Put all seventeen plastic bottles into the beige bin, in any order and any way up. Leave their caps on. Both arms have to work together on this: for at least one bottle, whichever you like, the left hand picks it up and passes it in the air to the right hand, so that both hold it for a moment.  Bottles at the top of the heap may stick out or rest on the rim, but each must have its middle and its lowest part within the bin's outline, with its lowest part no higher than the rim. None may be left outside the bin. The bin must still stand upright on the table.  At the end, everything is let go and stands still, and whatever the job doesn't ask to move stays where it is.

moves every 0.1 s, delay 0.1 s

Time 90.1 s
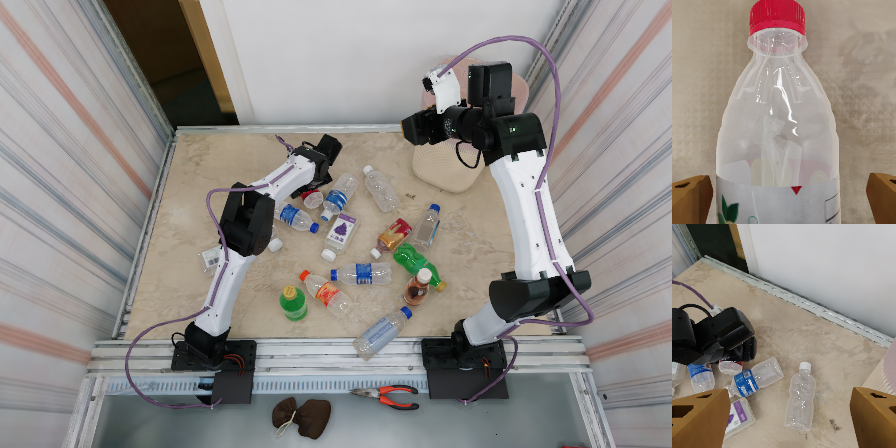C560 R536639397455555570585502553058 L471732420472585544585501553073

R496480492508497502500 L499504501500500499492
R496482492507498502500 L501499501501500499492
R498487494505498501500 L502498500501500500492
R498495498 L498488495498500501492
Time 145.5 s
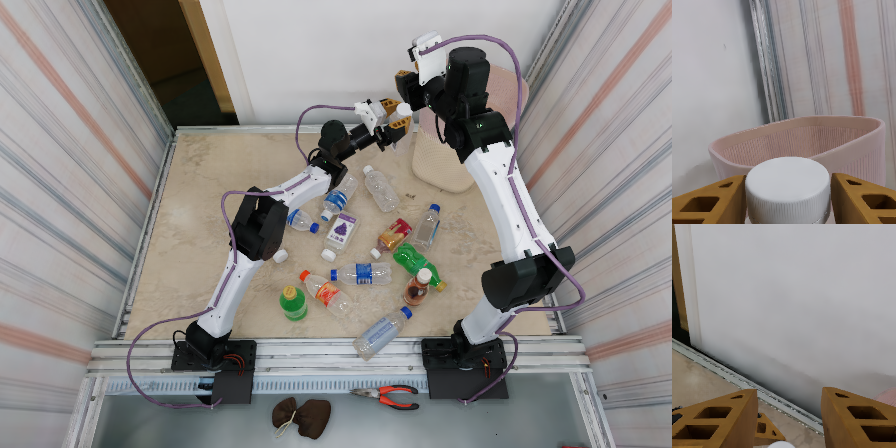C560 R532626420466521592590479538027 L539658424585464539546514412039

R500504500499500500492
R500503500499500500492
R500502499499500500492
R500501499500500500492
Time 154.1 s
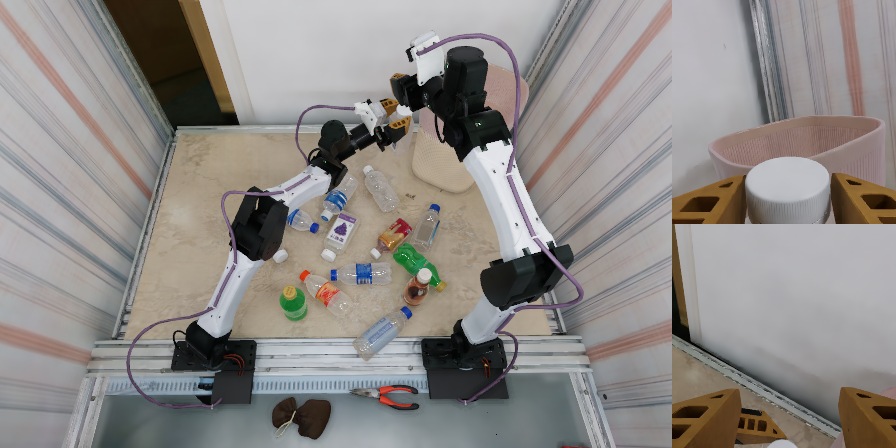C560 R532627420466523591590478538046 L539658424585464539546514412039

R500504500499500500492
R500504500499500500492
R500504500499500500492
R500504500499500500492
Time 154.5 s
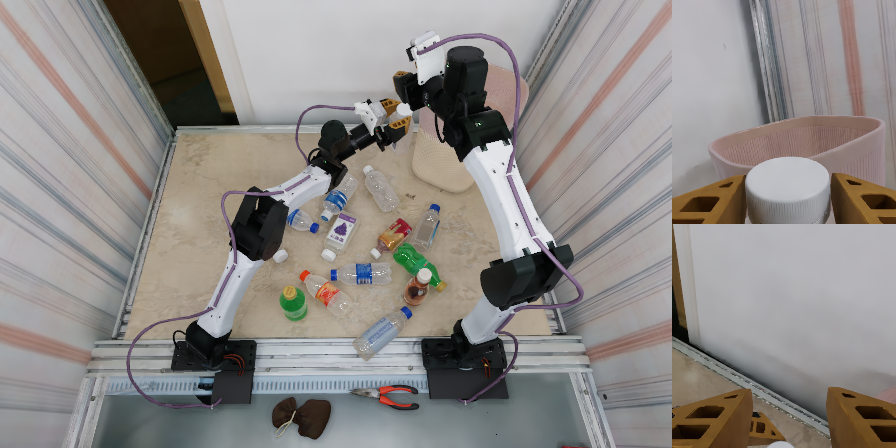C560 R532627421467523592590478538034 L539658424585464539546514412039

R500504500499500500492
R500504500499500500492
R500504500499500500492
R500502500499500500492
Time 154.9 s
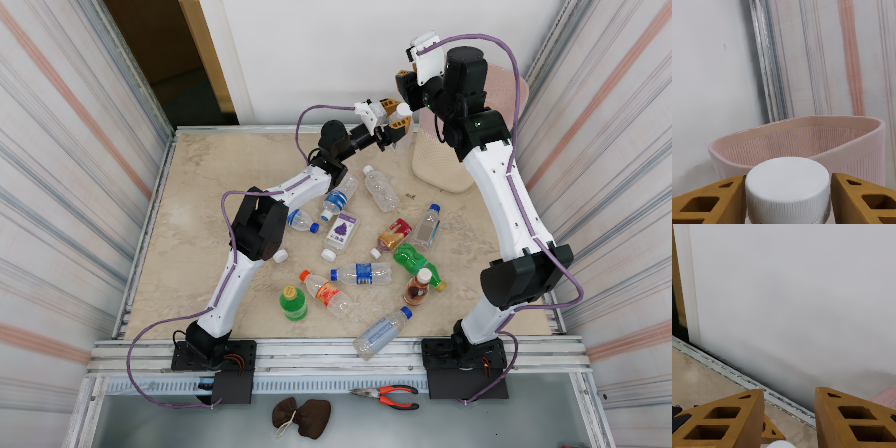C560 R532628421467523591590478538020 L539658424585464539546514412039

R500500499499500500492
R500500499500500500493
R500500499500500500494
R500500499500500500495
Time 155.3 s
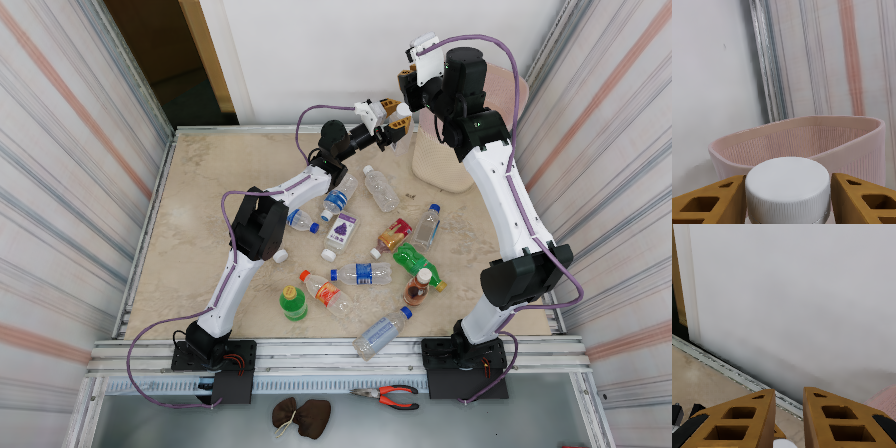C560 R532628421467523591590478538010 L539658424585464539546514412039

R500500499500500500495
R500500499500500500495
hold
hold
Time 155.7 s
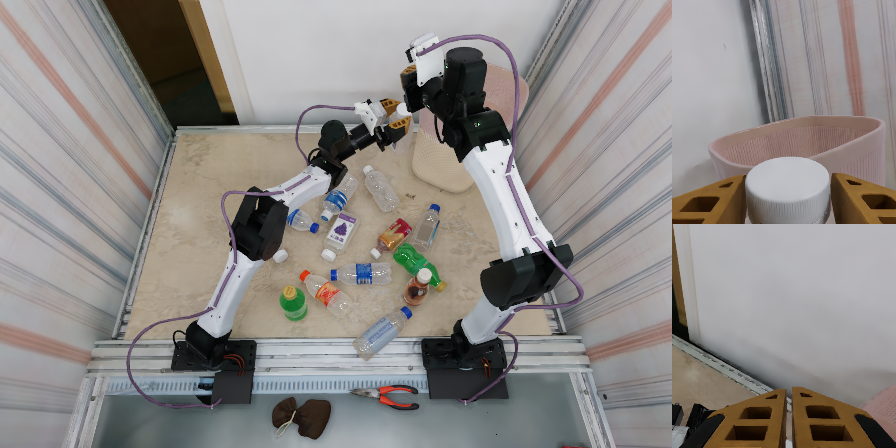C560 R532628421467524591590478538000 L539658424585464539546514412039

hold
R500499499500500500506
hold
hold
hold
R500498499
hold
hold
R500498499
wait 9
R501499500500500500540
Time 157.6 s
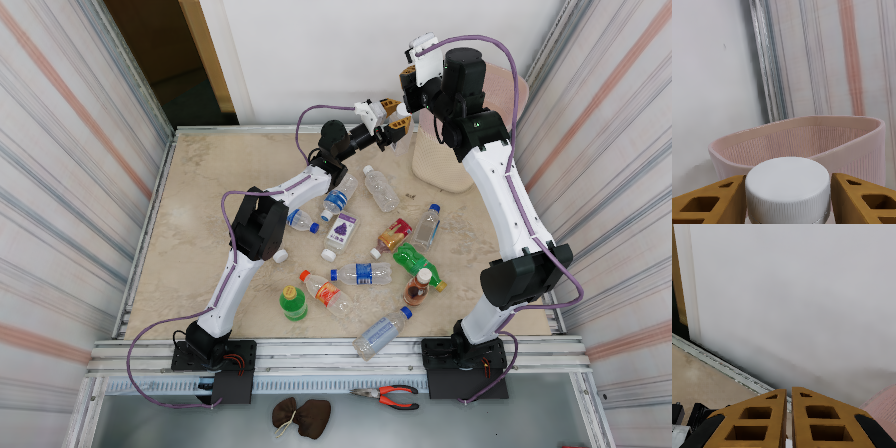C560 R531628421467524591590478538000 L539658424585464539546514412039

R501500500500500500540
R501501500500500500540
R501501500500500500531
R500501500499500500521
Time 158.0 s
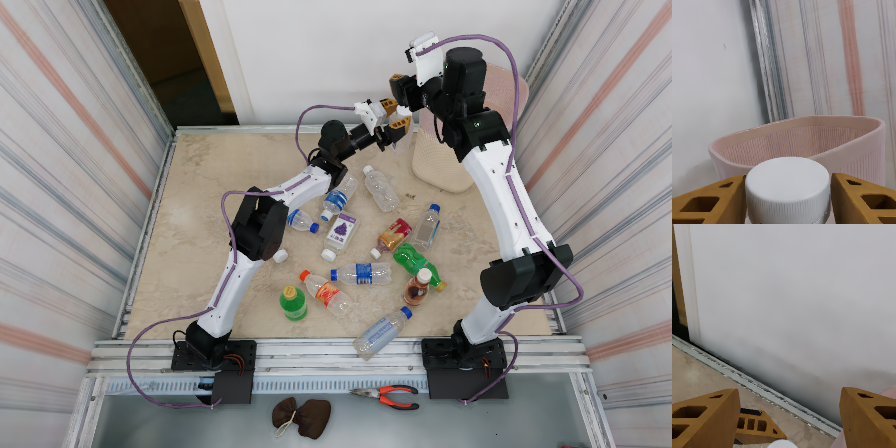C560 R531628421467523591590478538056 L539658424585464539546514412039

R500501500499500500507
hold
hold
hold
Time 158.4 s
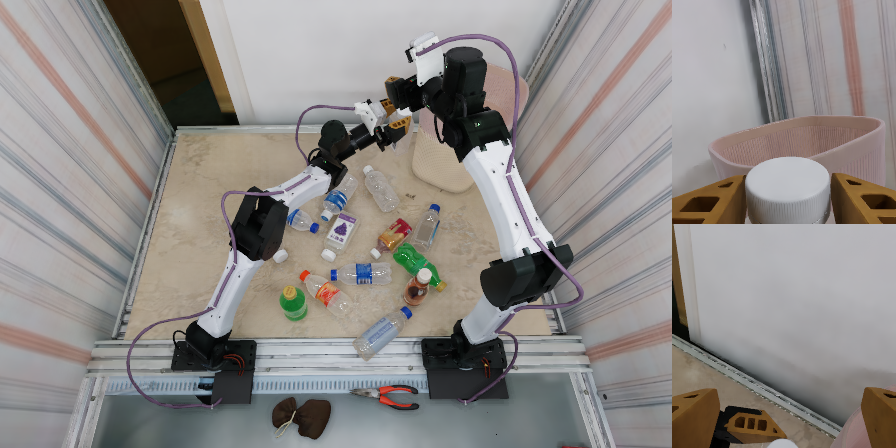C560 R531628420467524591590478538070 L539658424585464539546514412039

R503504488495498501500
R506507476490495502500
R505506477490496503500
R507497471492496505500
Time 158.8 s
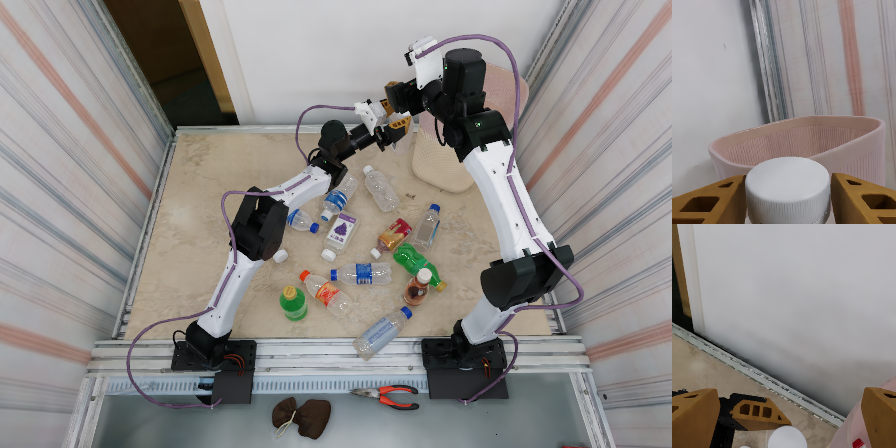C560 R532631418466529589589479541070 L539658424585464539546514412039

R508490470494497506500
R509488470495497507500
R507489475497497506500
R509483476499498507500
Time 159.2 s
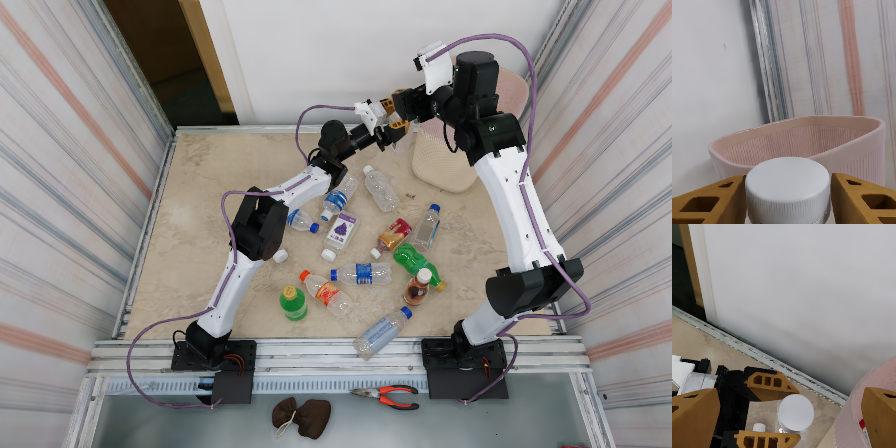C560 R535629412464533587589484542070 L539658424585464539546513412039

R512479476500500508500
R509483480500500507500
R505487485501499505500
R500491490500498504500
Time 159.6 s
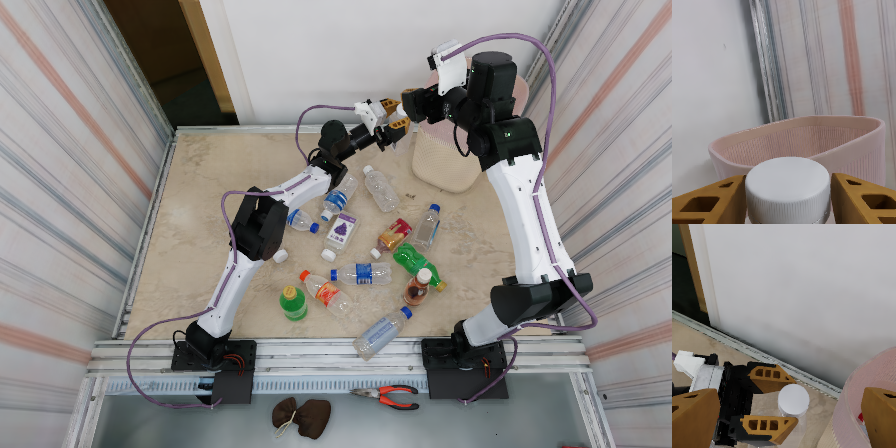C560 R538624406464531588590488541070 L539658424585464539546514412039

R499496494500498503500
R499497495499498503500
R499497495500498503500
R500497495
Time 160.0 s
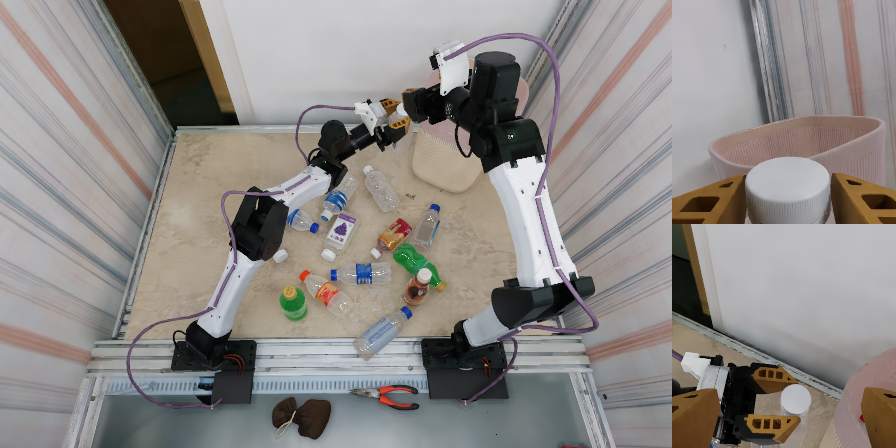C560 R538624406463531588590489542070 L539658424585464539546514412039

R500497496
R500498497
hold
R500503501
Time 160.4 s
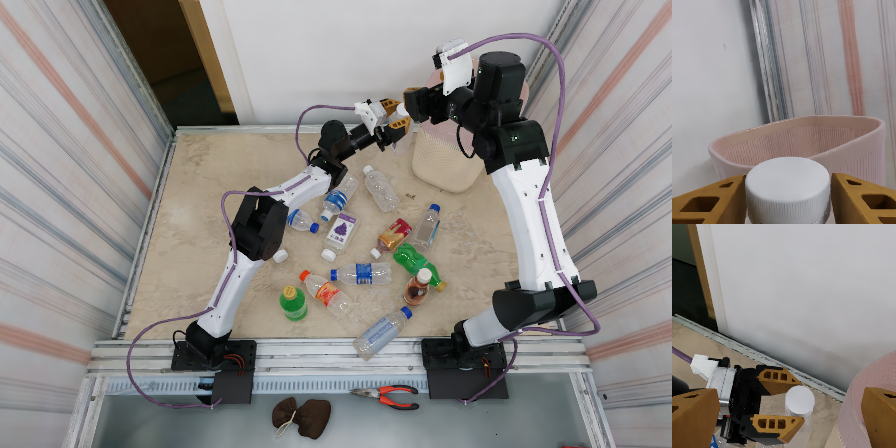C560 R538622404462530587590490543070 L539658424585464539546513412039

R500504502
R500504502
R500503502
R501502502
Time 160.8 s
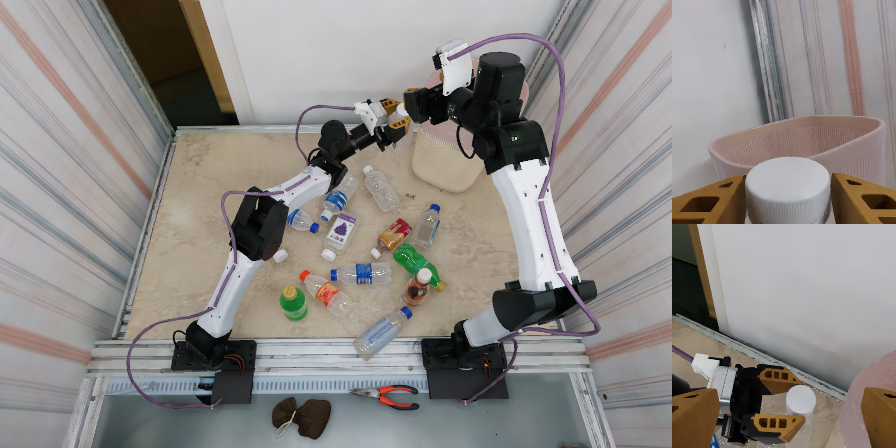C560 R538623404462530587590491543070 L539658424585464539546513412039

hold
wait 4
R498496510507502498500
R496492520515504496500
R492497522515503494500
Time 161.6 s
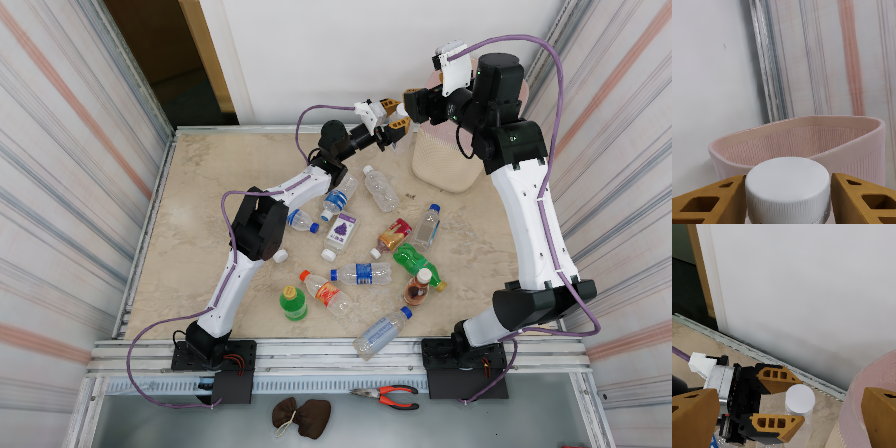C560 R538624406462530588590490542070 L539658424585464539546513412039

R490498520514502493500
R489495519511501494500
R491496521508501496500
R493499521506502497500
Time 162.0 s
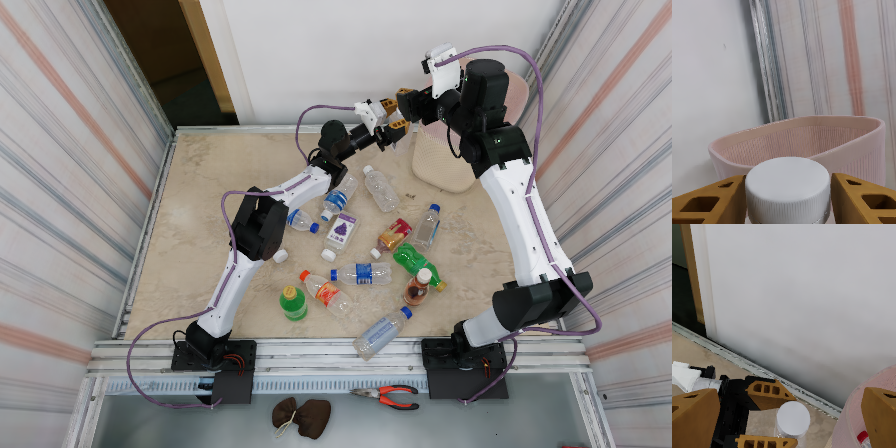C560 R535626410463524590590483541070 L539658424585464539546513412039

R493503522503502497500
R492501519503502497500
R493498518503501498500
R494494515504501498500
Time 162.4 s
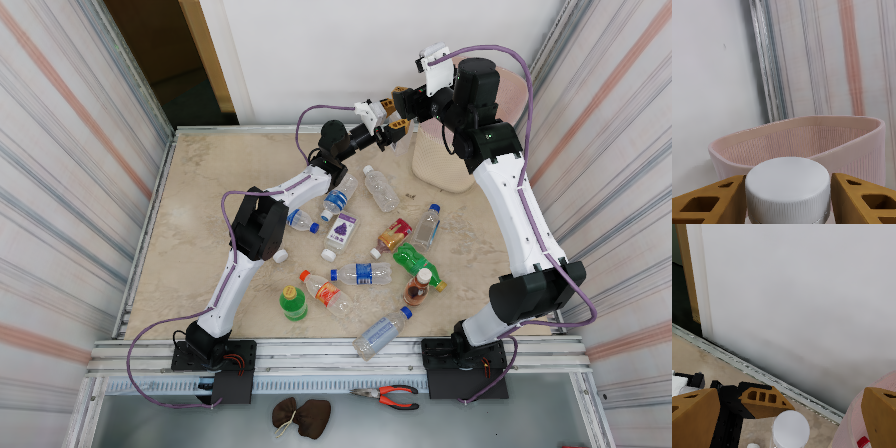C560 R534629414464525590589482541070 L539658424585464539546513412039

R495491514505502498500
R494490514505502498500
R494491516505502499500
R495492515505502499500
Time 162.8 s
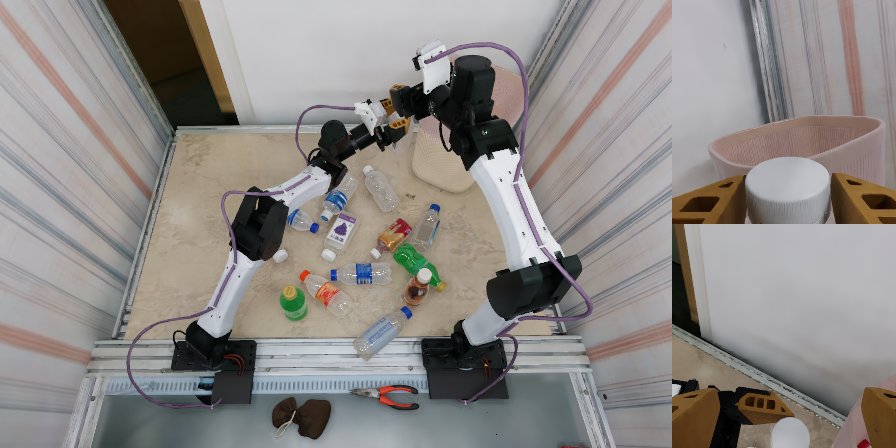C560 R533629417464525590589482541070 L539658424585464539546513412039

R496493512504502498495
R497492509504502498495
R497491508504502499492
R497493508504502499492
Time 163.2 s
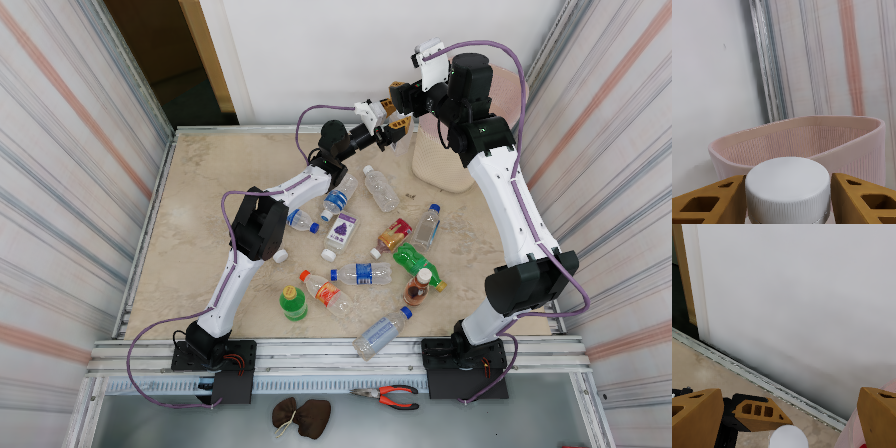C560 R533629418464524590590482541063 L539658424585464539546513412039

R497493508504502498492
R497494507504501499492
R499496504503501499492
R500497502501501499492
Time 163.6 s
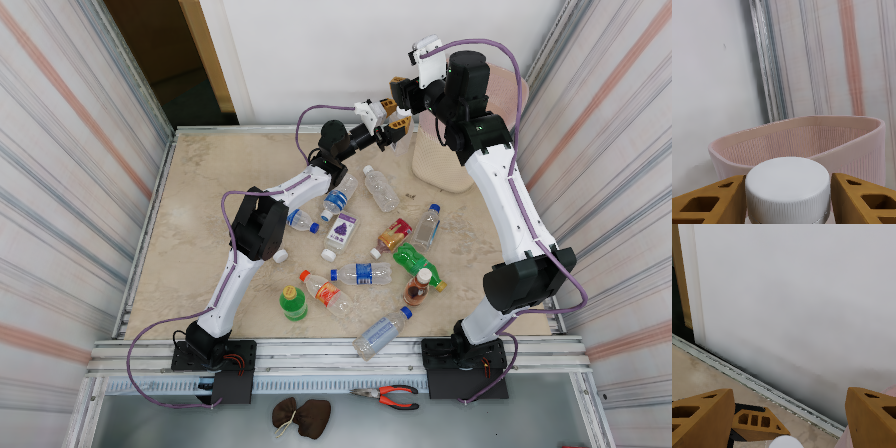C560 R532628420465522591590480539052 L539658424585464539546513412039

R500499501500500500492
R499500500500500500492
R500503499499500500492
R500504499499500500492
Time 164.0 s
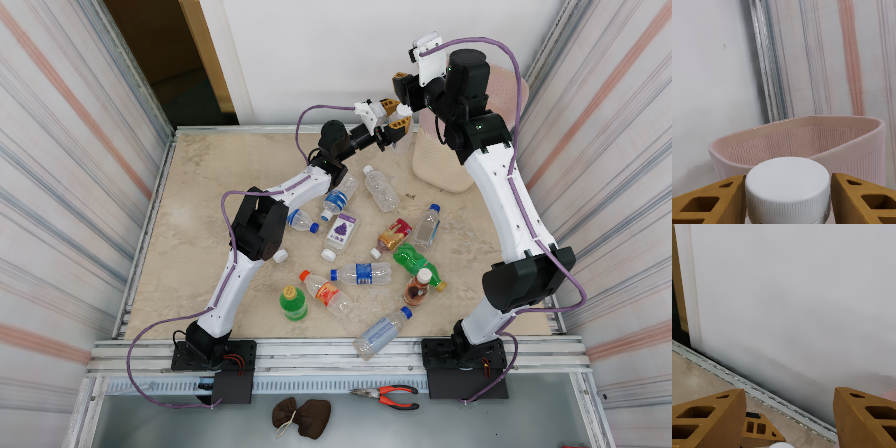C560 R532626420466521592590479538040 L539658424585464539546513412039

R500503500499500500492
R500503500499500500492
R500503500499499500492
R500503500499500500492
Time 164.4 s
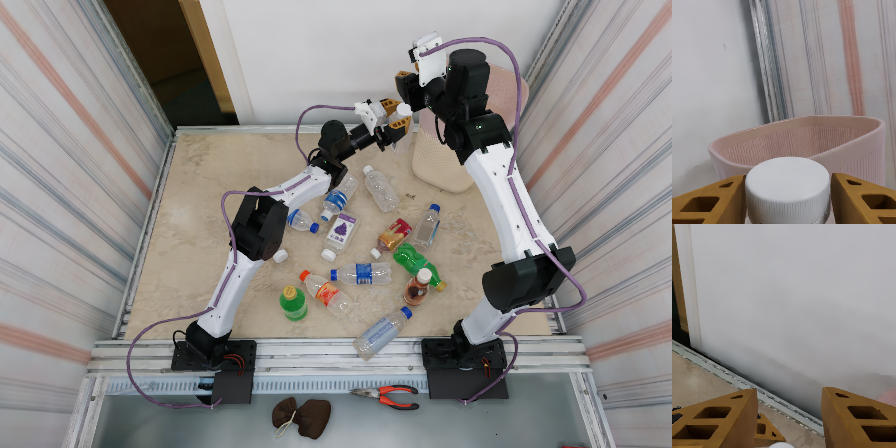C560 R532626420466521592590479538028 L539658424585464539546513412039

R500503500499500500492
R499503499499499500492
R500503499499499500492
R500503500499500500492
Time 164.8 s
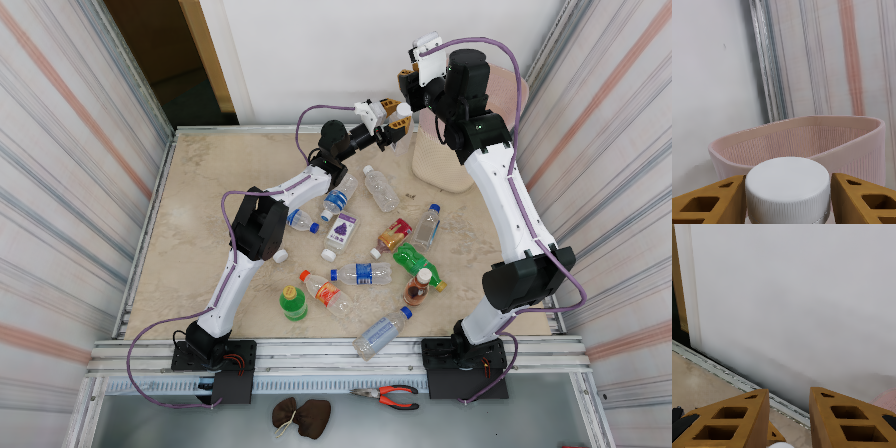C560 R532626420466521592590479538016 L539658424585464539546513412039

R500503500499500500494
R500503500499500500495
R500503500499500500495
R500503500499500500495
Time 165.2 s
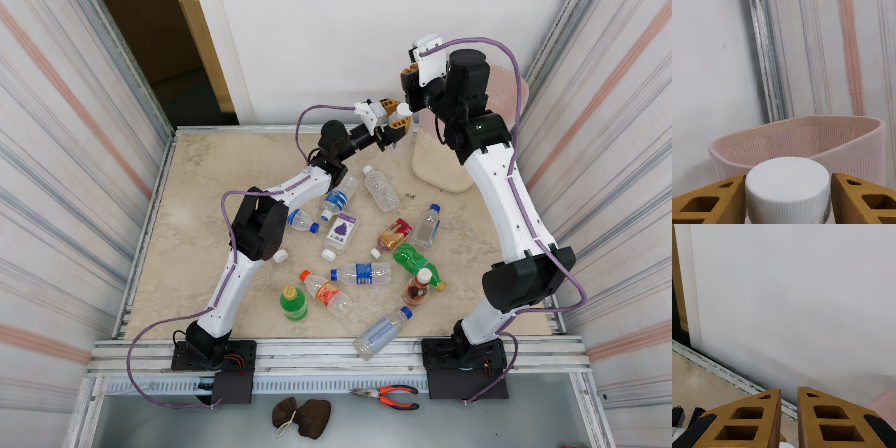C560 R532627420466521592590479538003 L539658424585464539546513412039

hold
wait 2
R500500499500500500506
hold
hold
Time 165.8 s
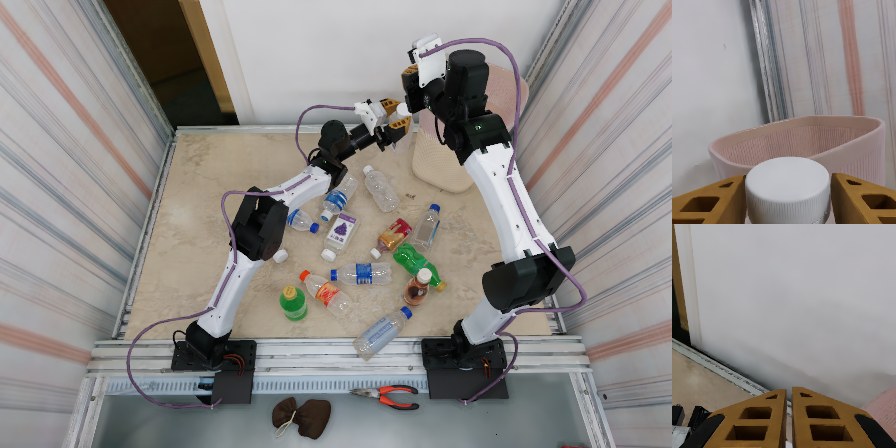C560 R532627420466521592590479538000 L539658424585464539546513412039

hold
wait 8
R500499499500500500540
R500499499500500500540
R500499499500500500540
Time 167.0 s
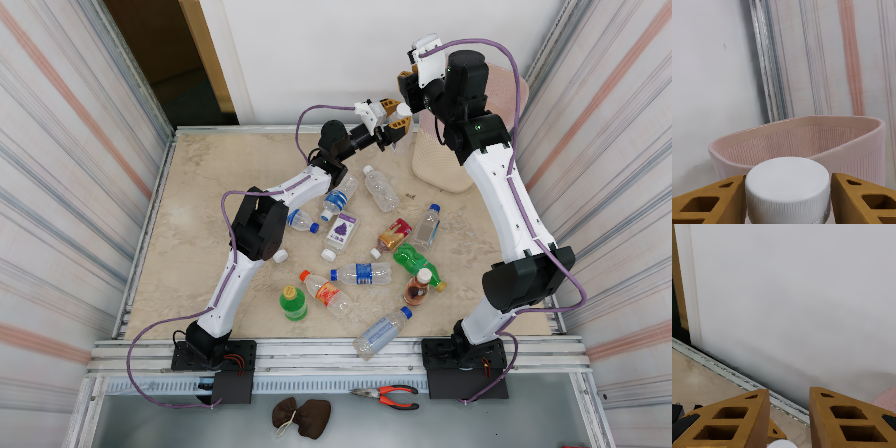C560 R532628420466522592590479538028 L539658424585464539546513412039

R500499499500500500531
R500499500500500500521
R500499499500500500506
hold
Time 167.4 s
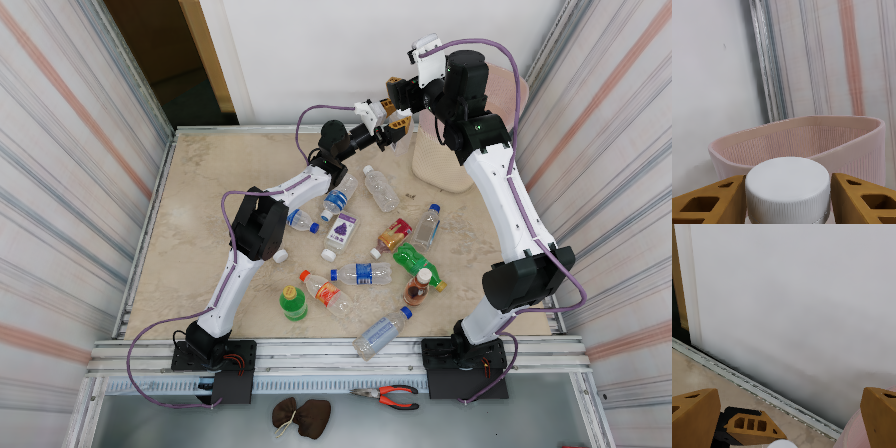C560 R532628420466522592590479538069 L539658424585464539546513412039

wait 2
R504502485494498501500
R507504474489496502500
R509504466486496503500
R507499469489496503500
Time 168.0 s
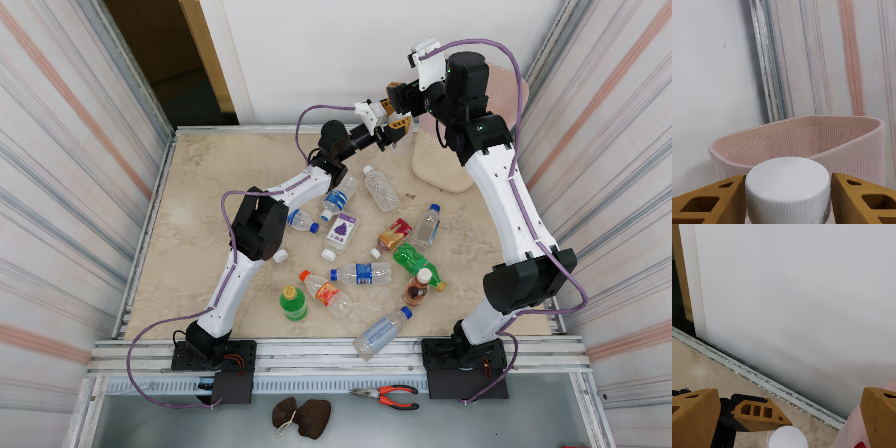C560 R532630416464529589589482542069 L539658424585464539546513412039

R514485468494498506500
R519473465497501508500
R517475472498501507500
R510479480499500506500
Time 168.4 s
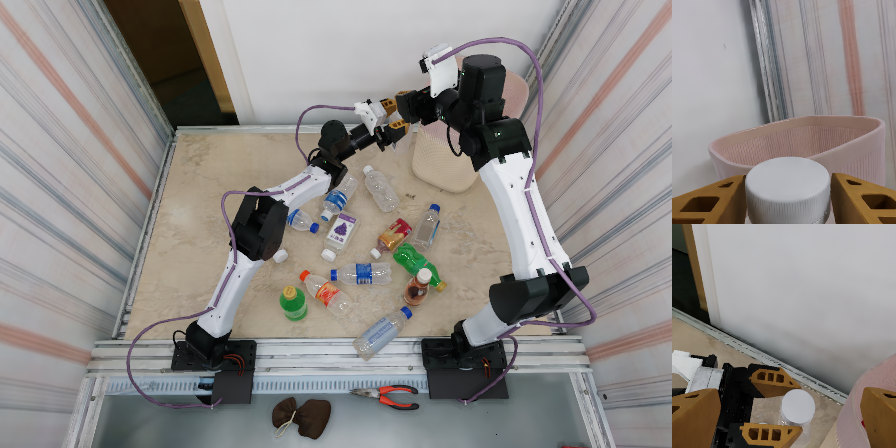C560 R536627409464532588590486542069 L539658424585464539546513412039

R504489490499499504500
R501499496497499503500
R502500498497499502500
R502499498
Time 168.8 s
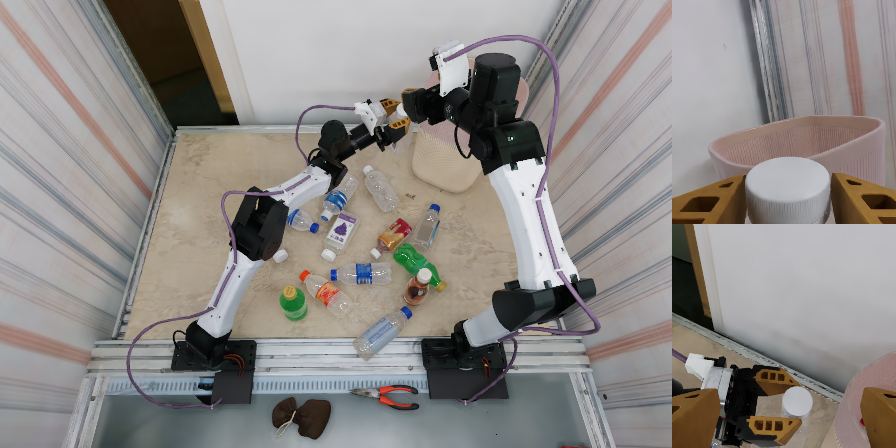C560 R537624405463530588590488542069 L539658424585464539546513412039

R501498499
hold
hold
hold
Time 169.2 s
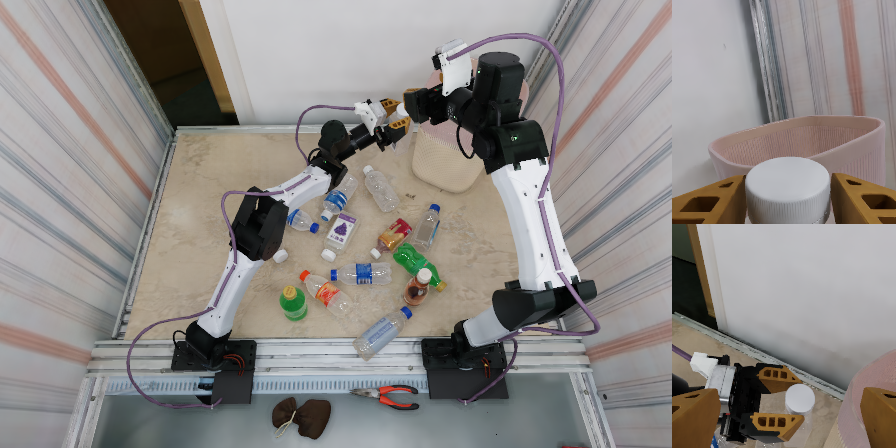C560 R538623404462531587590490543069 L539658424585464539546513412039

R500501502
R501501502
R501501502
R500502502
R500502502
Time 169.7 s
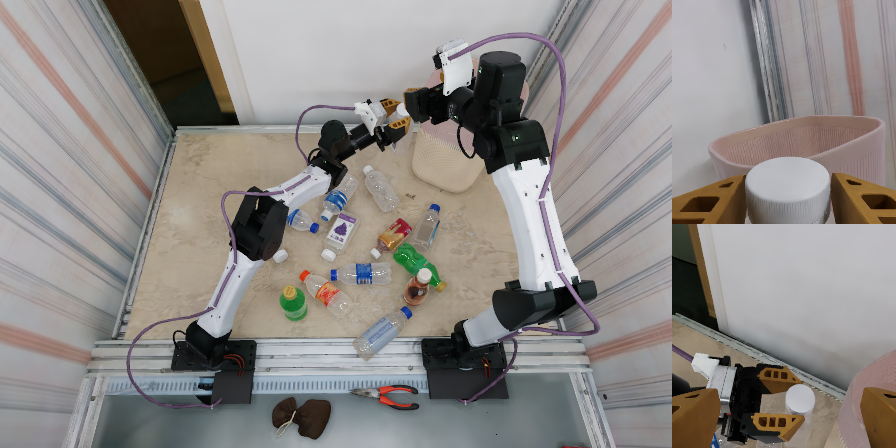C560 R538622404462530587590490543069 L539658424585464539546513412039

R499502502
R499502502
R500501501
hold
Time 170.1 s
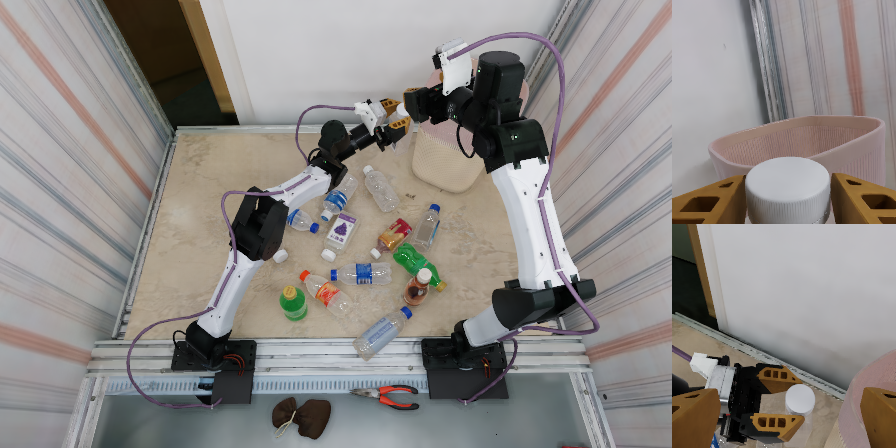C560 R538623405462531587590491543069 L539658424585464539546513412039

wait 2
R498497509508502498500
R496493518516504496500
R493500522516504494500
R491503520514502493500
